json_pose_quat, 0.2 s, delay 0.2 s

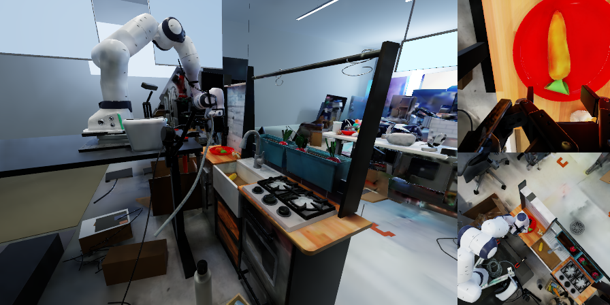R 556 97 200, 1 -10 -99, 100 4 1, 63. Camera 147 -1038 488, 37 88 -29, 92 -39 0
{"arm": {"position": [0.556, 0.097, 0.200], "rotation": [0.039, 0.691, 0.721, -0.031], "gripper": 0.063}}

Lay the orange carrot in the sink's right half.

{"arm": {"position": [0.562, 0.114, 0.183], "rotation": [0.040, 0.674, 0.737, -0.035]}}
